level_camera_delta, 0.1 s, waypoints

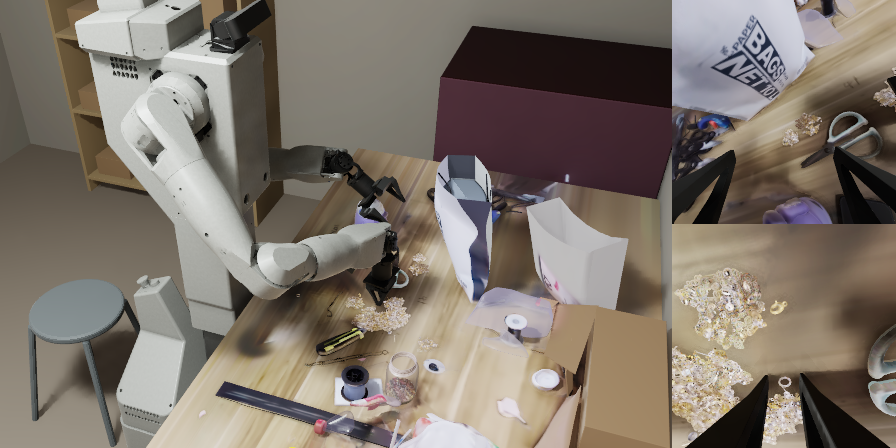R 128 1334 1568, -1 100 0, 50 1 87, 28. L 170 1154 1756, 75 62 -24, -57 43 -70, 90. Camera 1347, 0 56 83, 100 0 0

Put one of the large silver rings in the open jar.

R500506500501500499499 L498500500500500500499
